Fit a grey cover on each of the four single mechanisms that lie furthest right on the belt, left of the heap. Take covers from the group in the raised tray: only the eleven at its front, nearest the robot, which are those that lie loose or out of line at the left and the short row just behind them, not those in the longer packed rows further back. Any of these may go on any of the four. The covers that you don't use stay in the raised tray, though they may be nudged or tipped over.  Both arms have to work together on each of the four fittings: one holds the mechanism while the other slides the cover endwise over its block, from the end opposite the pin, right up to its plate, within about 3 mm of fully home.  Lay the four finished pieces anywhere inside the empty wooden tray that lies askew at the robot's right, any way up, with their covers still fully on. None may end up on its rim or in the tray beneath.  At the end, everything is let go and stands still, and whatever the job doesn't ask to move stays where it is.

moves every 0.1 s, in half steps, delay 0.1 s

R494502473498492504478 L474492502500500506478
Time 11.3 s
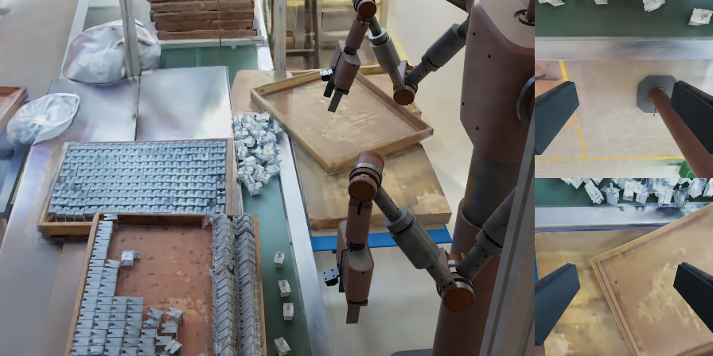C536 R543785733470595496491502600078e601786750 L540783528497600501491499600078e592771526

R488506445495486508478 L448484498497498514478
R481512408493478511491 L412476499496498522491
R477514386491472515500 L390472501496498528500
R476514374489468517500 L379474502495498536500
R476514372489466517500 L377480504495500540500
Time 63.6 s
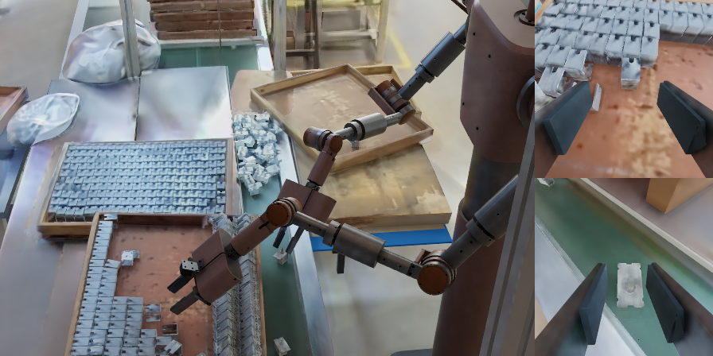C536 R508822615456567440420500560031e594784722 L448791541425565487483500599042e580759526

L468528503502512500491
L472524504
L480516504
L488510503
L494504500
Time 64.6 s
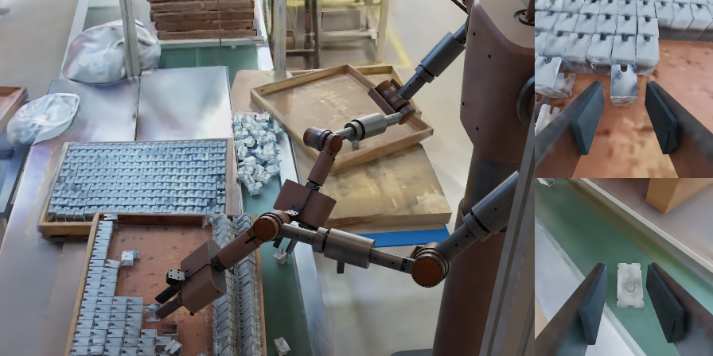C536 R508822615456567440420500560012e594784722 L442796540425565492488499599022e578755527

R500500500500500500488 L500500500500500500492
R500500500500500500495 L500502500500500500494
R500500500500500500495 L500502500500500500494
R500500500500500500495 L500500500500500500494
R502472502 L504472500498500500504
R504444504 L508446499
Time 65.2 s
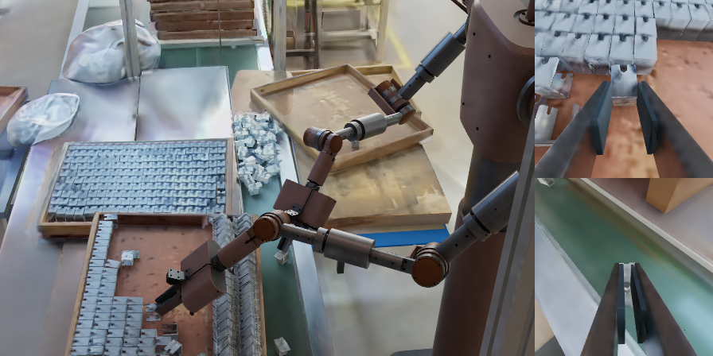C536 R508821616456567441420500560005e594784724 L442795541425566491488500599020e578756525

R513414517490494505495 L527434518502516502500
R518394528479488508495 L545438534504530504500
R514392545467482509495e505508591 L556460547506538504500
R508394555461478513495e510506601 L560480553505544506500
R495412558459478515495 L560486553507548507500
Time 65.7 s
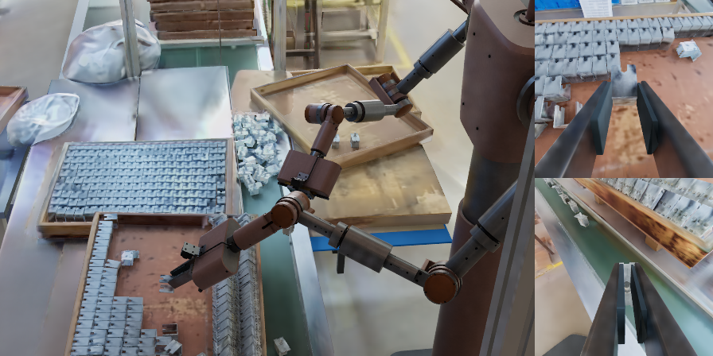C536 R512795622461549422412505547005e594785735 L452782550423563514516497599020e584757513

R488424551457480512495 L562488551506548504500
R483434541457480511495 L562488551506546504500
R481438531457478511495 L562486553508546505500
R476436526455478512495 L560484553508546505500
R472432528455480512495 L558480555505546506500e511486469
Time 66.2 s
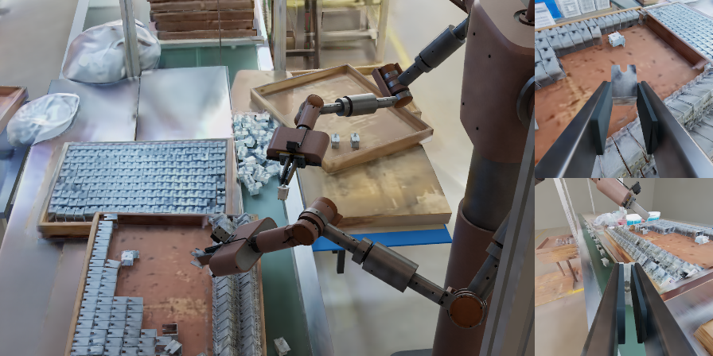C536 R508777632475510404403503525005e595785744 L468779565435557549557495582020e591756499

R471432530455480510495 L560488557506544504500e505490482
R474434528457478512495 L561494559508544503500
R478446522463480511495 L563494569508546503500
R482456519469484508495 L562490577508546503500
R502492496484488501495 L563490583508546505500
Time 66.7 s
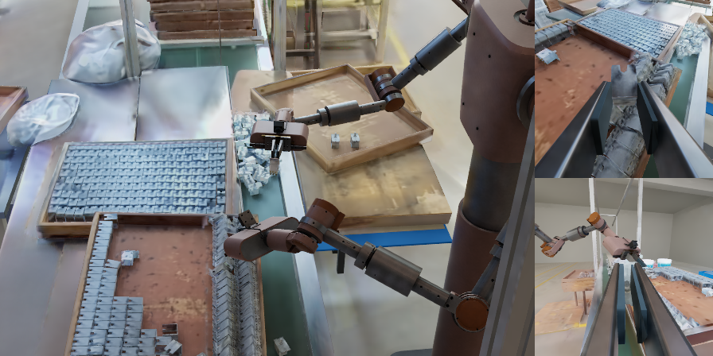C536 R503763638494475403400498507005e588781734 L484776582458551575586497550020e590753497

R520522478496492496495 L565494588508546505500
R520526478502494498495 L567498592506546502500
R511516485 L569500594504548502500
R502506494 L561498587506544502500e466504567
L554498579506540502500e468504570
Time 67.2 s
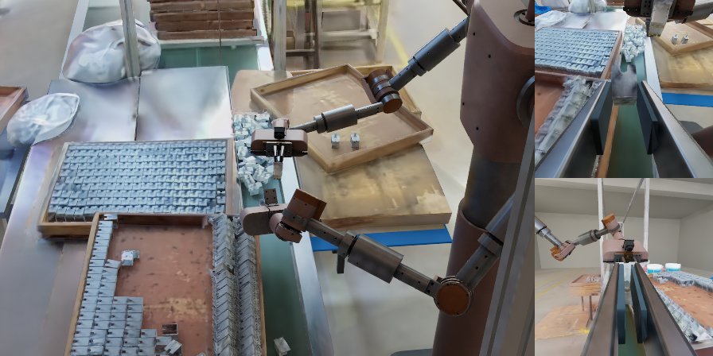C536 R506766635497474403400499503005e586780730 L502776604492547588600500510020e584754507

L535496563510524501500
L518492548514510499500
L506494531512502499500
L499496518508500499500
L497496510
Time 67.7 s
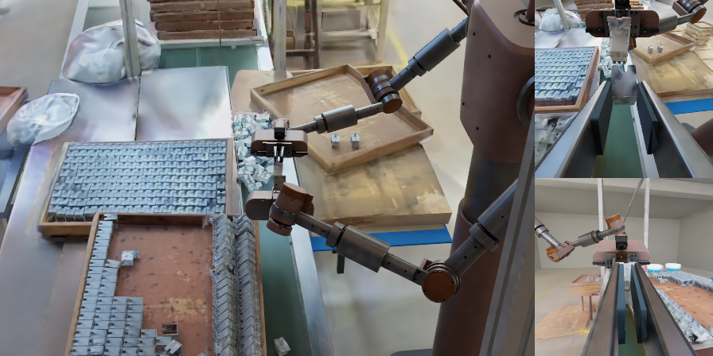C536 R506766635497474403400499503005e586780730 L506774615502539592600501498020e581755516

L500500504
hold
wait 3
L495494508502502502500
L493488515502506504500
L495490514502506502500
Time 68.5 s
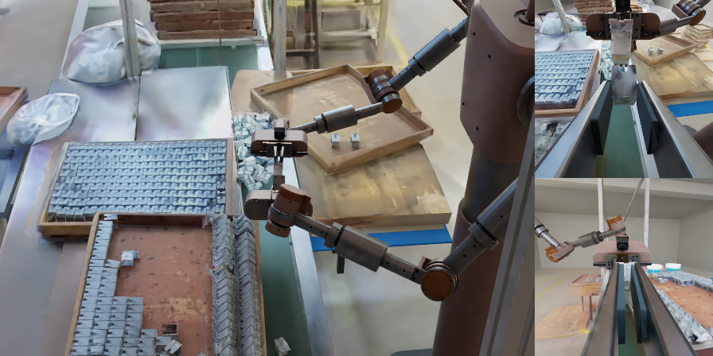C536 R506766635497474403400499503005e586780730 L506774616503538593600502496020e580755518

L495492510
L497498508504502500500
L501502510
L501506512504500498500
L501508514506500498500
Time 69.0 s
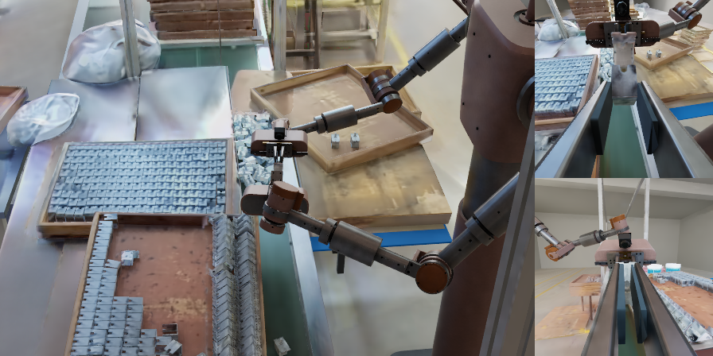C536 R506766635497474403400499503005e586780730 L505773619504535593600503494020e579755522

L501506512514500499500
L503500510522500498500
L503498512522500496500
L501494514518500497500
L501490518510500499500
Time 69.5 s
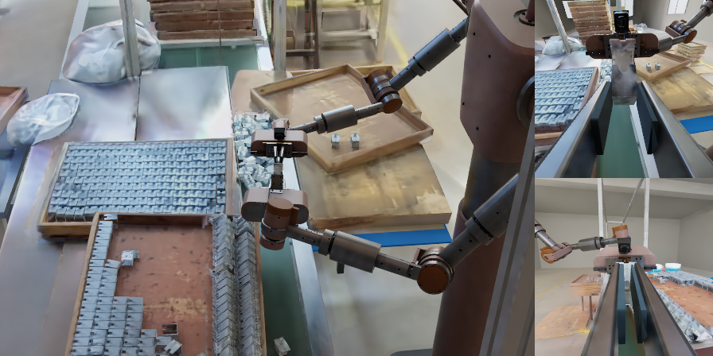C536 R506767635497474403400499503005e586780730 L505773622505520598600503495020e580758525

L500486520
L501488516
L499490512
L500494506
L500498504
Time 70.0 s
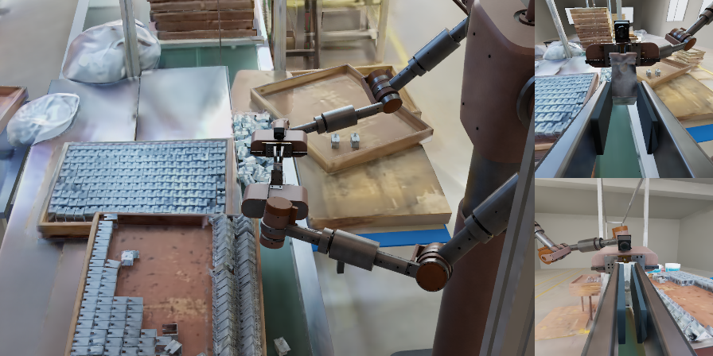C536 R505766635497474404400500503005e586780730 L505771625505519598600502495020e580759528

hold
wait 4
R504502496500500498534
R507502493500500498534
R506502497500500500519
hold
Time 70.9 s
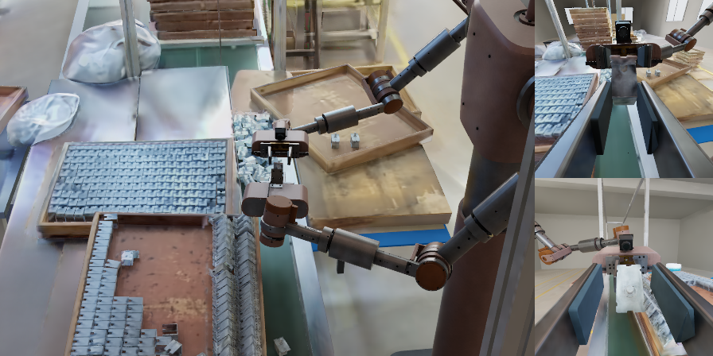C536 R506766634497474403400500503038e586780729 L506771626505519598600502494020e580759528

R497514488
R492526473498502500500
R493532467496502500500
R494532469
R496522480498502500500
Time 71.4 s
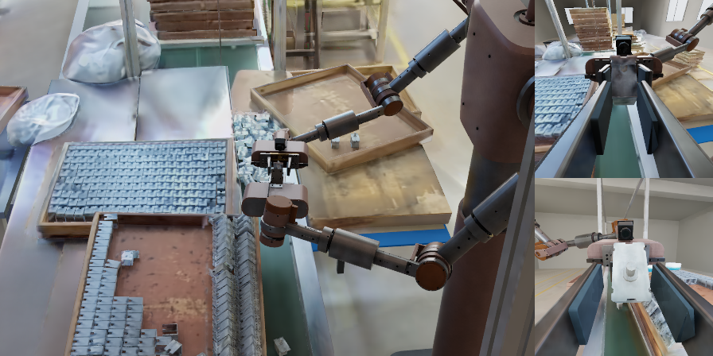C536 R505773628496473404400499504038e585779725 L506771626505519598600502494020e580759528

R497512488
R498504496
hold
hold
hold
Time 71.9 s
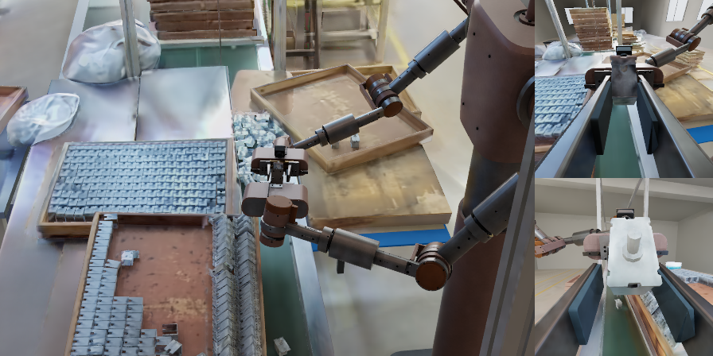C536 R505774627496473404400499505038e585778722 L506771626505519598600502494020e580759528

R498500500500500498461
R498500500500500500461
R500500502500500500480
R500500500500500500480
R500500500500500500480
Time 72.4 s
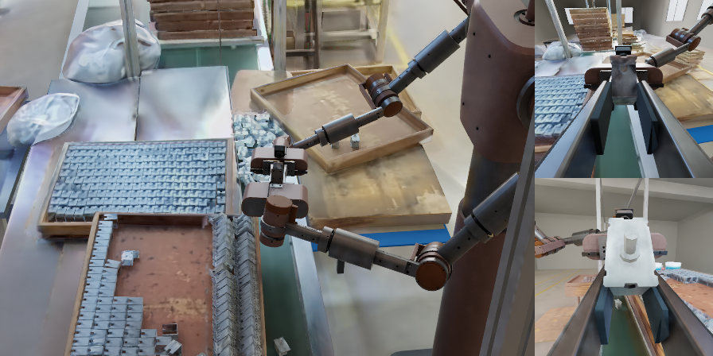C536 R505774627496473404400499505020e585778722 L505771626505519598600502494020e580759528

L500500500500500502514
L500500500500500502512
L500500498
hold
R502508530 L500496474498498500500
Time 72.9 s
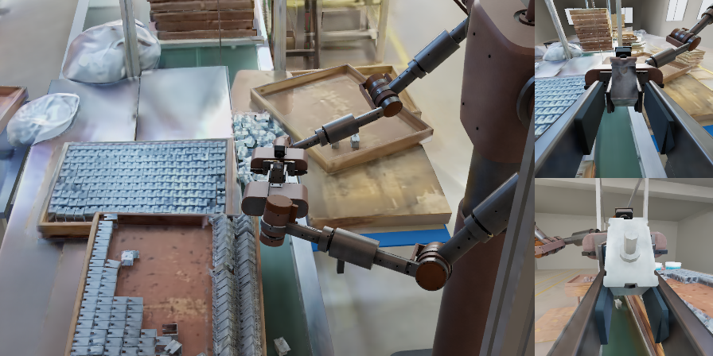C536 R505774627496473404400499505020e586779725 L505771626505519598600503494032e582760526

R503516558 L500494448
R515530590514500499490 L502512426494480496524
R527536609528500498490 L509532418491462489524
R538536622534500503490 L519548417489456491508
R542534624536498503490 L520550423489456491500
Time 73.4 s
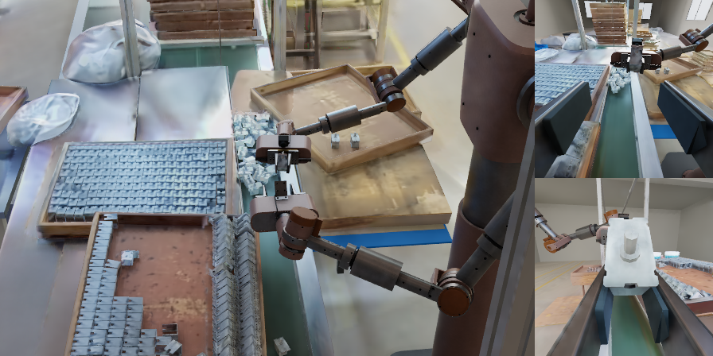C536 R510780649497487401400500504020e591782742 L506774609484524596598496517056e594767513

R542534624538498501490 L522550426489456491500e608544437
R544532624538496501490 L522550426487456491500e605538446
R544532626538496503490 L520548425487456491500
R540532626538498503490 L520548425487456491500
R540532626538498501490 L522550426487456489500
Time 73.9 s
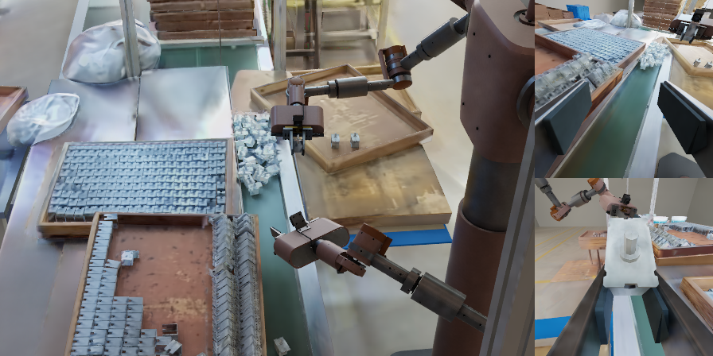C536 R521788679499520402400499501020e601780771 L510786590451537579582488556056e620777500

R542530626538498501490e535470583 L522548428487458491500
R540530626538498501490e534468575 L520544427487458491500
R538528626538498501490 L518542427489456489500
R540528626538498501490 L518538429489454489500e573552586
R542530626538498501490 L516536431489454489500
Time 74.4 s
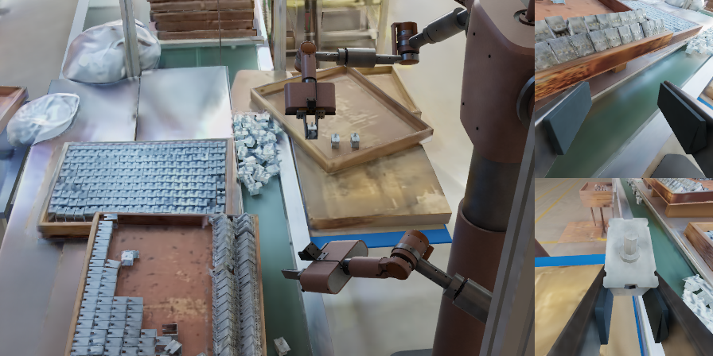C536 R532797711502552414400499498020e609771791 L514798570429551549551489585056e639786508

R542530626538498499490 L516532433489454489500
R540530626538498499490e536458555 L516530431489454487500
R540528626538496501490e536460549 L514528431489456487500
R540526626536498501490 L514528431489456489500
R536542619532500501490 L513528435489456489500
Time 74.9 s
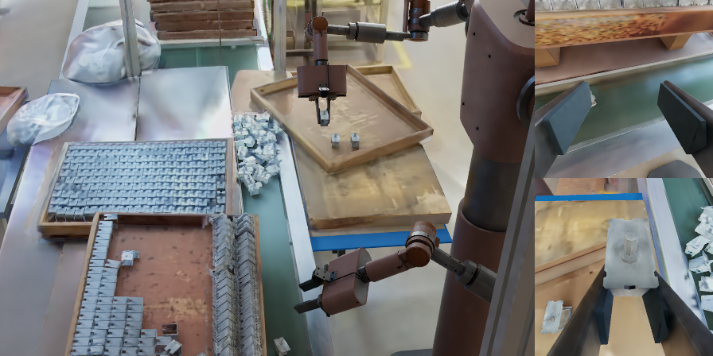C536 R542804742503577436400500495020e618761806 L517806552423562512512495599056e648794530

R535560615530500500490 L511528439489458487500
R529584585518500499490 L493530459495474492500e483500511
R523602558506500498490 L478534480498488496500e480498474
R519590534e519522486 L477524488
R512566523e511522485 L484514495
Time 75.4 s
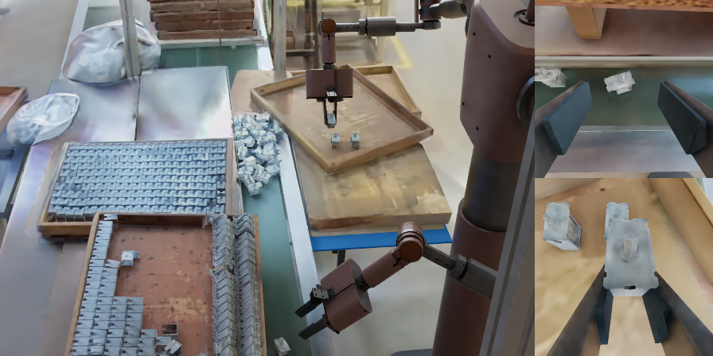C536 R549825762504585448400501494020e627756811 L516814543427568493491500600056e647795537

R505538510 L494506500
R502524502 Le498498472
R502510500 Le498498472
hold
hold
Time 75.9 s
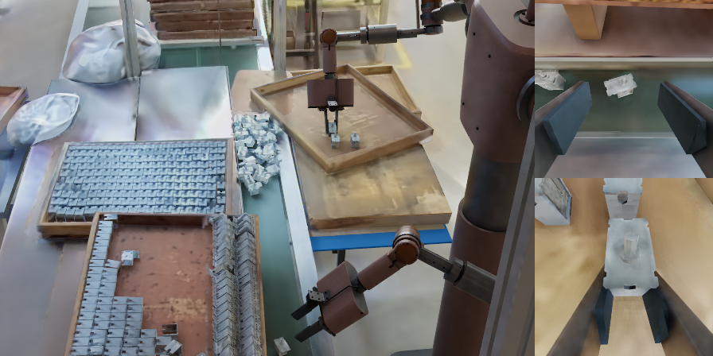C536 R549829763503585447400500494020e628759809 L515814542426567493490500600056e645794534

hold
hold
hold
R500500500500500500518 L478514496500500500475
R500500500500500500518 L456528494500500502475
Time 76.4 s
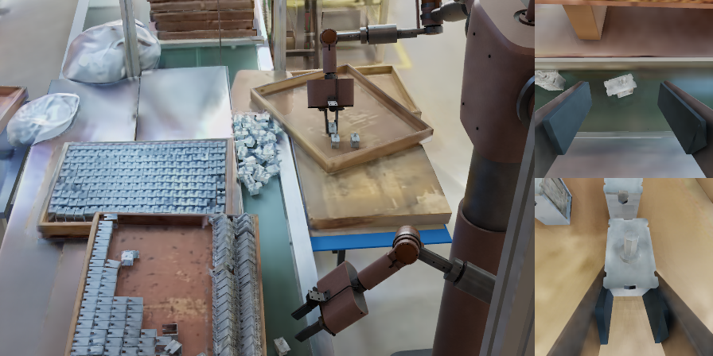C536 R549829763503585447400500494026e628758810 L514815543426567493491500600041e644794534

R500474506500500500511 L454534494500500502490
R499446510 L464532495
R497436512 L478524496e481496484
R497440514 L486514499e485496483
R497460510 L492506499
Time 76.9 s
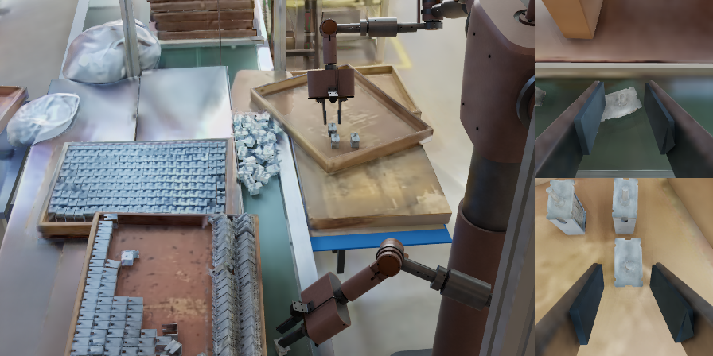C536 R549819765504585447400501494038e628755812 L506822542426567493490499600032e640794533

R498476506
R500490502
R500496500
hold
hold
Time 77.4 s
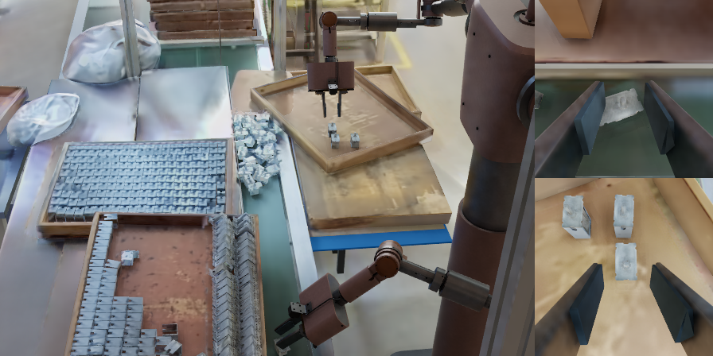C536 R549816766504585447400501494038e628754813 L505822542426567493491499600032e639793532

hold
L502500500500500500468
L500500500500500500468
L500500500500500500487
hold
hold
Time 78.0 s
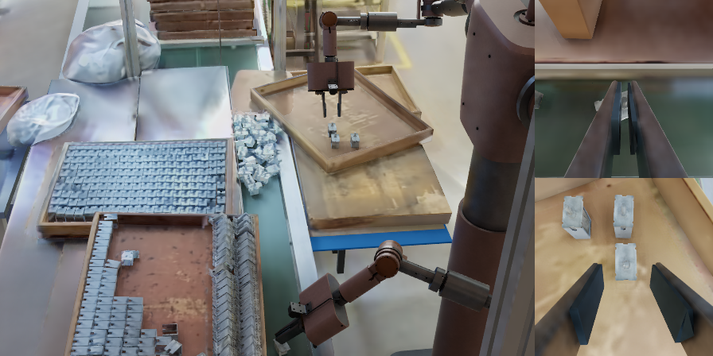C536 R549816766503585447400501494038e628754813 L505822542426567493491499600004e639793532

hold
L504474504
L505448510500504500496
L501458558500520500496
L500480600500534502496
L500498620500542500496
L502504623500542500496
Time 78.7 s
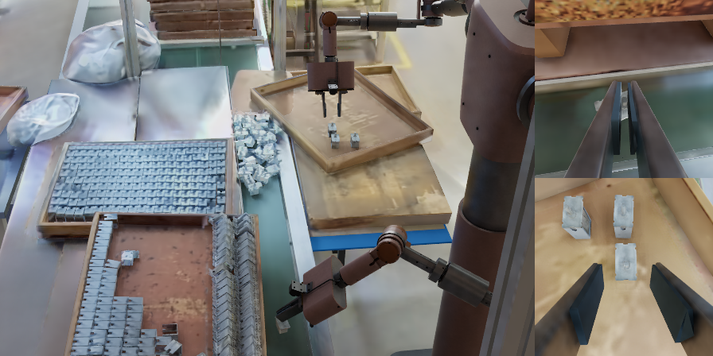C536 R549816766503585447400501494038e628754813 L506816559426567509512500599004e635792529

L500500622500542500496
L502502627500544500496
L500500624500542500496
L502500623500542500496
L502496627502542500496
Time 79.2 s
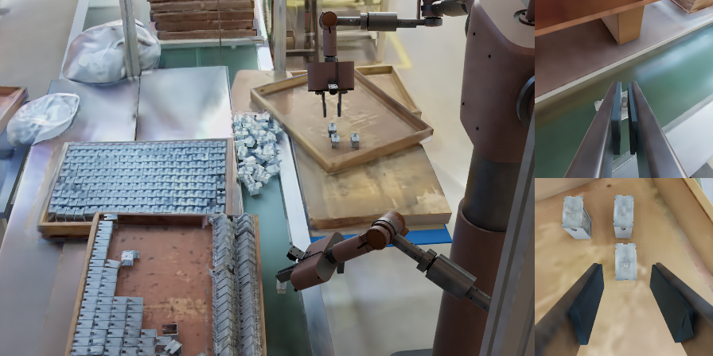C536 R549816766503585447400501494038e628754813 L507816591435567536548500588004e624789526

L499496628502542500496
L499498614500538500496
L500502600500534500496
L501522560500520500496
L504540526500508498496
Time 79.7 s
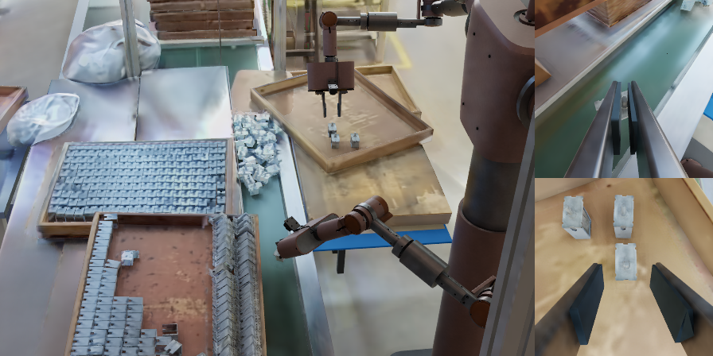C536 R549816766503585447400501494038e628754813 L506816617448566555572500569004e611784527

L503534506
L502520502
L500508500500500500526
L500504500500500500526
R494494475500502500518 L500502500500500500513
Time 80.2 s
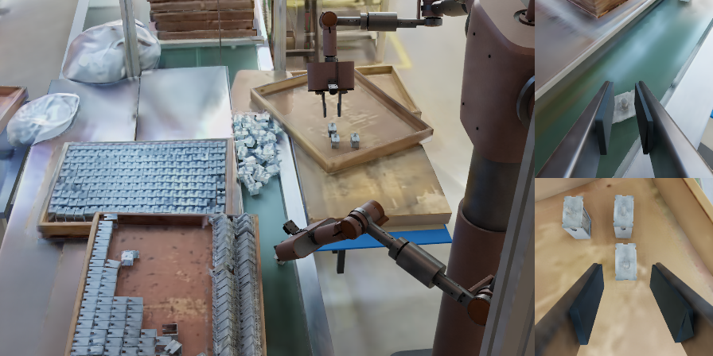C536 R549816766503585447400501494038e627754812 L507822618449567555573500568030e611784528

R488488449498506500518
R481480416496508502505 L509476493
R475476394494510503500 L515452483
R472474381492510503500 L515420469502492502526
R472474377492510503500 L512402455500484502526
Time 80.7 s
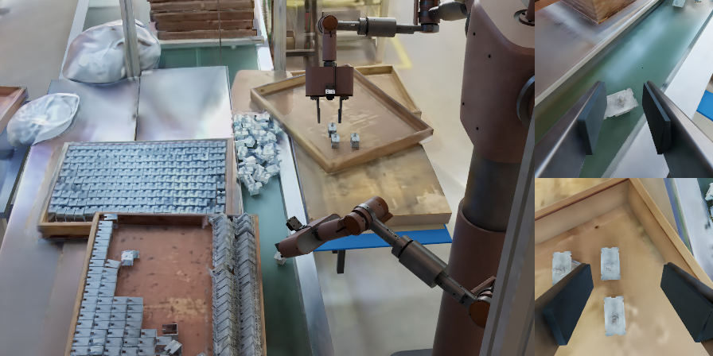C536 R544811745498583444400501504056e623760807 L509813615449567554571498570046e611784527

R472472377494510503500 L502390446500476504509
R474472377494510503500e461552441 L497390444500470504500
R472472377494508503500e459552432 L485398433500468504500
R472472375492510503500 L476404424502468504500
R472470375492510505500 L457432408502468502500e483494509
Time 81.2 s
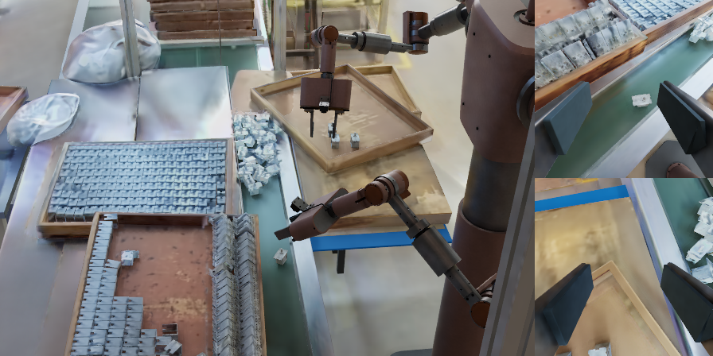C536 R536804715490579440401500516056e613771793 L508789598435566538551500586056e611784527

R474472375494510503500 L444456401500470502500e482490503
R472474377494510503500 L434480398500472502500
R472474375494510503500 L428494398500474502500
R472482375492512503500e462534407 L426502398500476502500
R470490373492510503500e466532401 L426504396500476502500
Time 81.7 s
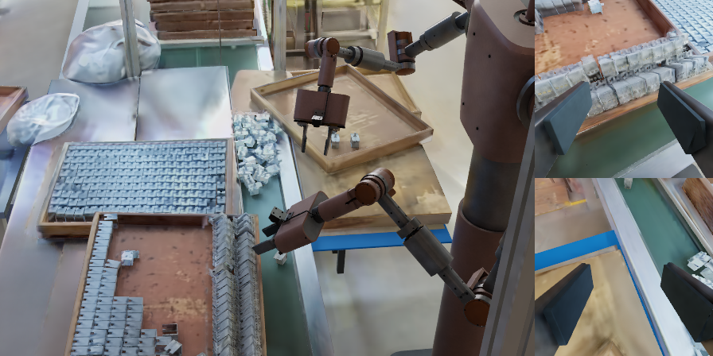C536 R529798684481575437404499527056e602778775 L491783573427565522529500596056e606781526

R470500373492512503500 L426504396500476502500
R468508375494512503500 L426504396500476500500
R468520377494512503500 L426502396500476500500
R468526377492512501500 L426502398500476502500
R468534379492512501500 L426504398500476502500
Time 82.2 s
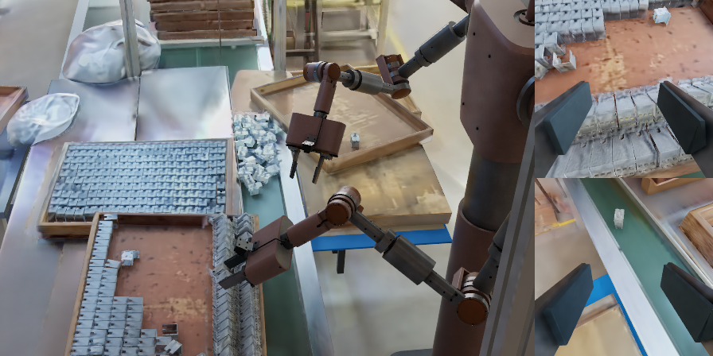C536 R520801653472571435408499539056e596784752 L473784547423564506508500600056e599775522

R468536381492512501500 L428504396500476502500
R471538387494510502500 L430504402500476502500
R471538393494510502500 L431506408500478500500
R477536420496506500500e500498430 L443514441500488500500
R482532446e498496452 L454520470
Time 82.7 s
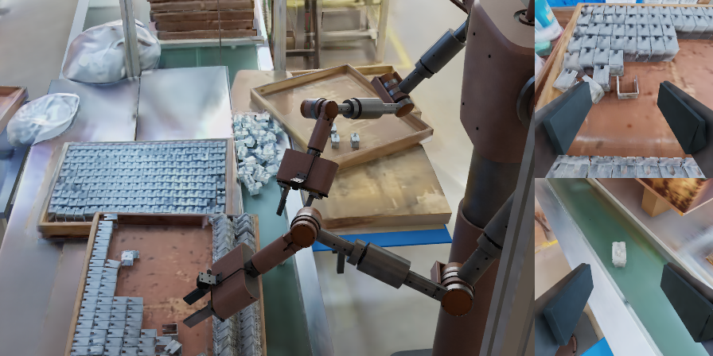C536 R512811627465566434412500547056e595785733 L455785524422563491490501599056e591768521

R491524469 L471518492
R493514483 L484514497
R499506492 L494506500
hold
hold
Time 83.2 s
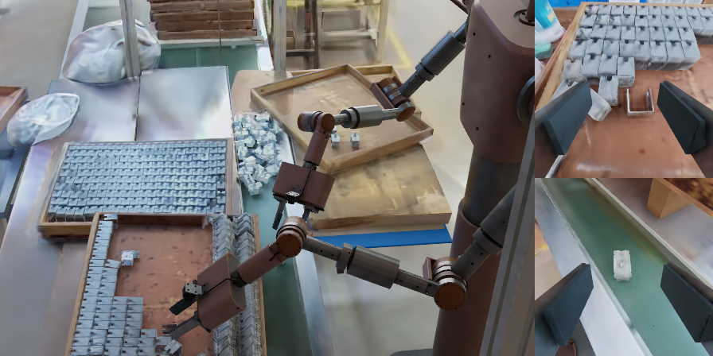C536 R510814624465567434412501548056e595785727 L451789523423563491489500599056e587764522

hold
R494516481500500502475 L472496502500500496460
R489530463500500502475 L446494504500500494460
R489534461500500500491 L422486500501502490463
R491530467 L408488494499502488479
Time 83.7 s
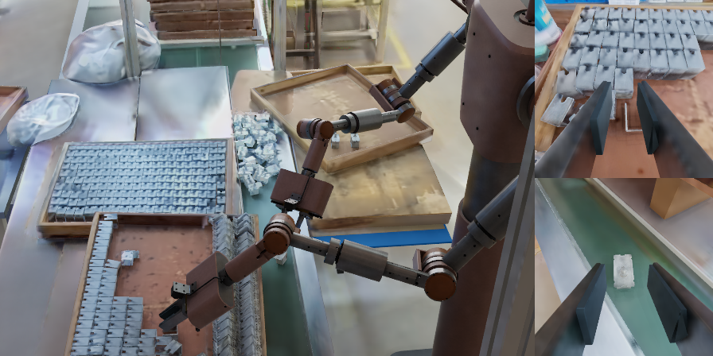C536 R508819618464566434412500548032e594784724 L442789523426567492490501600003e580757524

R494522479 L434496495501500492500
R497514488e484492503 L470512500500500494500
R498506494e481492512 L498522494
L509520489500498498500
L506512495
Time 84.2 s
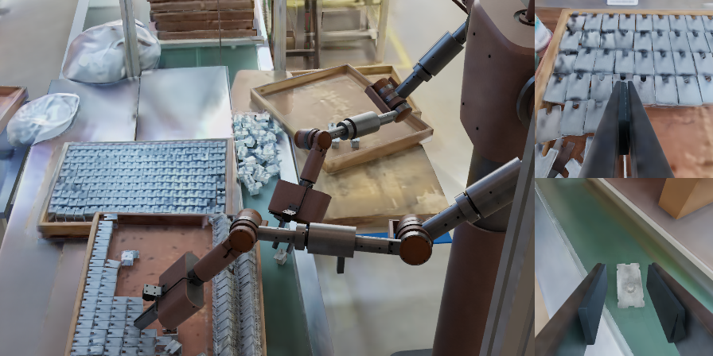C536 R507822615464566434412500548032e592783722 L434791522429570493491501600000e570742528

L504506498
hold
hold
hold
hold
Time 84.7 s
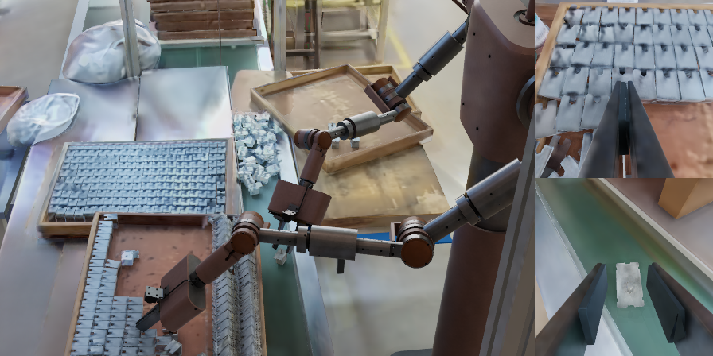C536 R507822615464566434412500548032e591783723 L434792522429570493490501600000e571744528

L506510497
L512520495
L511518511
L506510529
L503504540
L502504546
